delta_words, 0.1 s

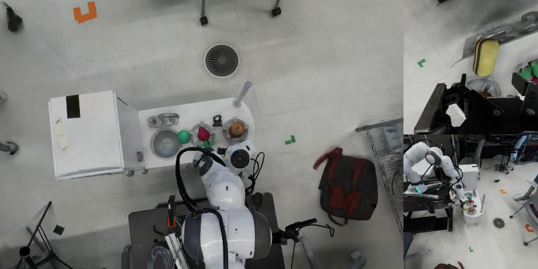R 135 1349 51, 1 100 10, -98 -1 20, 81. Camera 1439, -1 99 10, 100 1 0

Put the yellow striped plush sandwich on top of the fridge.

R left 3 up 9 near 14 tipnear 2 cw 5 tipleft 1 open 1
